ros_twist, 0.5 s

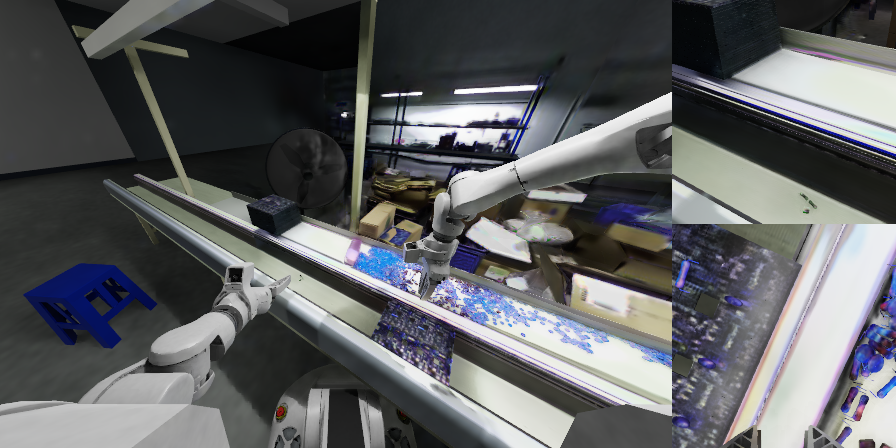R 325 -277 169, 0 0 -100, 99 -16 0, 22. L 311 239 256, 89 0 -46, 0 -100 0, 119. Base. Camera -117 26 709, 86 0 -51, 0 -100 0

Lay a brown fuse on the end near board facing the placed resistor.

right_twist: {linear: {x: 0.098, y: -0.037, z: -0.001}, angular: {x: 0.00, y: 0.00, z: 0.31}}
right_gripper: {position: 0.024}
left_twist: {linear: {x: 0.000, y: 0.000, z: 0.000}, angular: {x: 0.00, y: 0.00, z: 0.00}}
left_gripper: {position: 0.119}
cmd_vel: {linear: {x: 0.000, y: 0.000}, angular: {z: 0.000}}
